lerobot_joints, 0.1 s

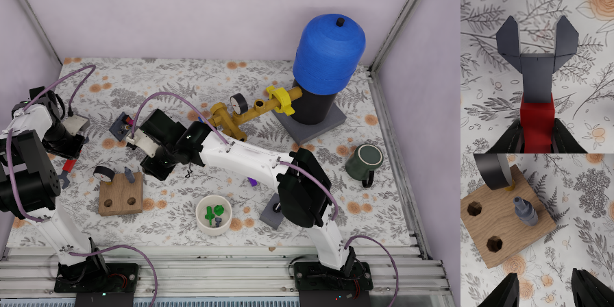R joints 60 122 106 -40 -7 -2, 261 175 145, 18 54 -82, 90 -42 -9, 36. L joints 19 107 74 -50 1 37, 342 423 55, 11 2 -99, -29 -96 -5, 19. Camera -161 4 956, 49 -4 -87, -1 -100 4
{"right_j1.pos": 60.0, "right_j2.pos": 121.6, "right_j3.pos": 105.9, "right_j4.pos": -40.1, "right_j5.pos": -7.0, "right_j6.pos": -2.0, "right_grip.pos": 39, "left_j1.pos": 19.4, "left_j2.pos": 107.4, "left_j3.pos": 74.1, "left_j4.pos": -50.2, "left_j5.pos": 0.8, "left_j6.pos": 36.6, "left_grip.pos": 20}

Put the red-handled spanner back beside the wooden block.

{"right_j1.pos": 63.4, "right_j2.pos": 128.5, "right_j3.pos": 110.8, "right_j4.pos": -37.4, "right_j5.pos": -2.9, "right_j6.pos": -3.7, "right_grip.pos": 38, "left_j1.pos": 20.1, "left_j2.pos": 110.6, "left_j3.pos": 71.8, "left_j4.pos": -50.0, "left_j5.pos": 0.9, "left_j6.pos": 35.8, "left_grip.pos": 0}
